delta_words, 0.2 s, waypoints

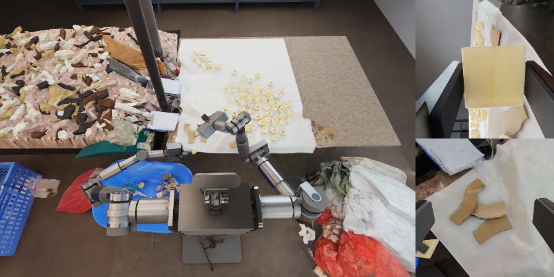R -28 964 622, -42 70 57, 72 -12 68, 61. L -101 1186 552, 97 17 18, -14 98 -14, 33. Camera 1518, 0 88 47, 100 0 0

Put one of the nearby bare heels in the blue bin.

R right 0 close 1 L left 75 down 108 near 60 tipaway 5 cw 11 tipleft 20 close 7
